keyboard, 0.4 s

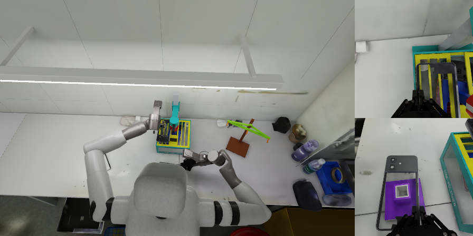R 43 1163 445, -72 69 9, 14 1 99, 7. L -108 1090 687, 6 88 47, 100 -1 -10, 4. Camera 1235, 1 82 57, 100 -1 0

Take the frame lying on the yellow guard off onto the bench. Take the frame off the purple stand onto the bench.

R> r13 x7 L> d1 x4
